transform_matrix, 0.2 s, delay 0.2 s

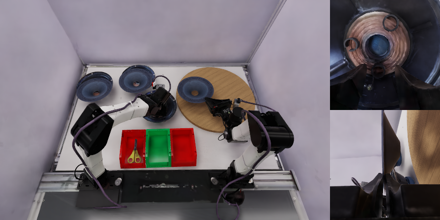R 382 -223 130, 93 35 -10, -9 -5 -99, 2. L 348 42 67, 58 -7 -81, -8 -100 2, 45. Camera -112 10 856, 51 -1 -86, -1 -100 0
right matrix: 0.356 -0.086 0.931 0.382 -0.934 -0.054 0.353 -0.223 0.020 -0.995 -0.099 0.130; gripper: 0.002
left matrix: 0.810 -0.083 0.581 0.348 -0.054 -0.996 -0.068 0.042 0.585 0.023 -0.811 0.067; gripper: 0.045

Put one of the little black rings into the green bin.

right matrix: 0.356 -0.083 0.931 0.382 -0.934 -0.054 0.352 -0.223 0.021 -0.995 -0.097 0.131; gripper: 0.000
left matrix: 0.826 -0.083 0.557 0.341 -0.061 -0.996 -0.058 0.048 0.560 0.014 -0.829 0.056
